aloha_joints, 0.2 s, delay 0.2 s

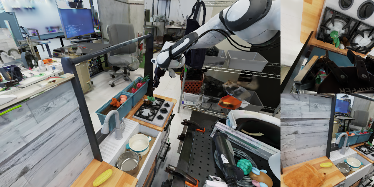R joints -54 67 26 -74 -17 148 -55, 661 -412 150, 28 6 -96, -39 92 -5, 57. Camera 306 434 644, 41 -75 -52, -88 -48 0
[-0.936, 1.164, 0.447, -1.290, -0.289, 2.577, -0.961, 0.63]

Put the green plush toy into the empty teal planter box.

[-0.886, 1.156, 0.369, -1.340, -0.319, 2.677, -0.912, 0.55]
